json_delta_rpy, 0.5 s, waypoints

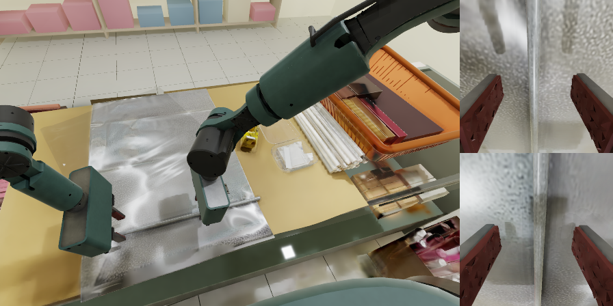R 444 -40 42, -1 17 -99, -100 -2 1, 44. L 440 151 43, 0 -18 -98, 100 3 -1, 44. Base. Head -16 52. Camera 206 -17 558, 59 -21 -78, -27 -96 6

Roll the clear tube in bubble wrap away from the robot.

{"right": {"position": {"x": -1.9, "y": -3.3, "z": -13.5}}, "left": {"position": {"x": -1.4, "y": -3.4, "z": -12.8}, "grip": 0.50}, "base": {"forward": -0.2, "left": -0.3, "turn_left": 0.0}, "head": {"pan": 0.0, "tilt": -0.1}}
